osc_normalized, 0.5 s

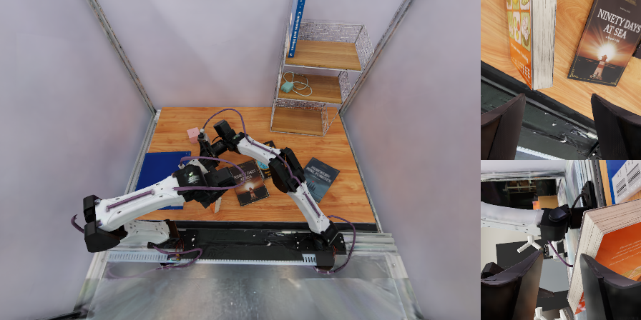R 264 195 152, -53 83 -17, 12 -13 -98, 38. L 146 113 180, 47 7 -88, 60 -75 27, 64. Camera -114 11 864, 51 2 -86, 2 -100 -1

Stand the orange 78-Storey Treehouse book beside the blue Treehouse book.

[-0.002, 0.001, 0.000, 0.000, 0.000, 0.000, 0.10, 0.005, -0.007, 0.000, -0.001, 0.004, 0.004, -0.53]
